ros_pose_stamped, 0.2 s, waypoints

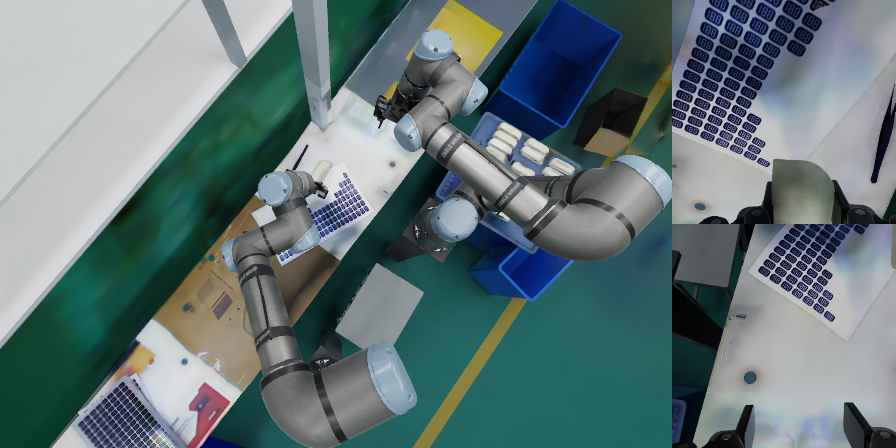R 300 -411 205, 1 30 -95, 97 23 8, 64. L 393 -160 148, 0 -38 -93, 99 13 -6, 38. Camera 159 39 1256, 9 -12 -99, -80 -60 0
right_pose: {position: {x: 0.3001, y: -0.4113, z: 0.2049}, orientation: {x: -0.607, y: -0.780, z: -0.121, w: 0.089}}
right_gripper: {position: 0.0643}
left_pose: {position: {x: 0.3935, y: -0.1599, z: 0.1481}, orientation: {x: 0.641, y: 0.743, z: -0.147, w: 0.124}}
left_gripper: {position: 0.0384}

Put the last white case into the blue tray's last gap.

right_pose: {position: {x: 0.3593, y: -0.3122, z: 0.2121}, orientation: {x: -0.675, y: -0.718, z: -0.126, w: 0.114}}
right_gripper: {position: 0.0641}
left_pose: {position: {x: 0.3758, y: -0.2067, z: 0.1528}, orientation: {x: 0.694, y: 0.687, z: -0.155, w: 0.151}}
left_gripper: {position: 0.0002}
